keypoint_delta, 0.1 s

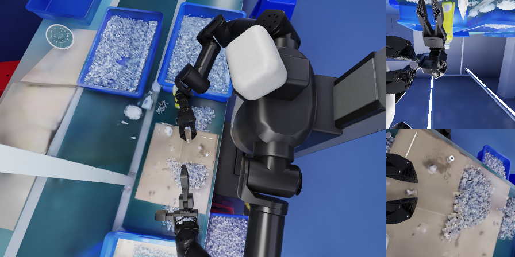R -25 993 263, 8 84 -54, -99 -1 -16, 27. L -39 829 95, -8 -24 97, -4 -97 -24, 13. Camera 1047, 0 95 30, 100 0 0

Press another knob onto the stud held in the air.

R496501501499504506500503505 L500500500500513503499488497
